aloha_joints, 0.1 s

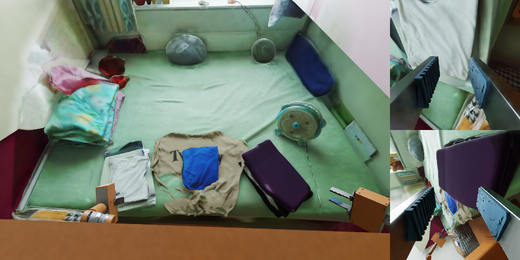R joints 113 -79 12 -60 16 112 -36, 340 -580 213, 66 57 -49, -45 -22 -87, 46. L joints -62 -100 98 -108 23 53 69, 321 380 131, 48 11 -87, -85 -18 -49, 33. Torso joints 140. Base. Camera 61 0 1015, 61 2 -79, 3 -100 -1
[-1.082, -1.747, 1.711, -1.883, 0.401, 0.933, 1.210, 0.38, 1.980, -1.377, 0.213, -1.054, 0.282, 1.953, -0.627, 0.52, 0.140, 0.000, 0.000, 0.000]

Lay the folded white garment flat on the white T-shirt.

[-1.051, -1.756, 1.745, -2.031, 0.401, 1.050, 1.243, 0.38, 1.980, -1.377, 0.213, -1.054, 0.282, 1.953, -0.627, 0.52, 0.140, 0.000, 0.000, 0.000]
